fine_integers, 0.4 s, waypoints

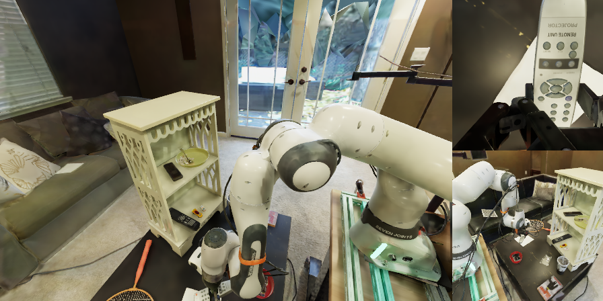R 487 294 113, 10 9 -99, -69 73 -1, 48. Camera 255 544 967, 40 -76 -52, -89 -44 -4
48672,29409,11303,-11148,28031,640,4803

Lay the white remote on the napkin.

53012,35585,7257,-10713,28146,821,818
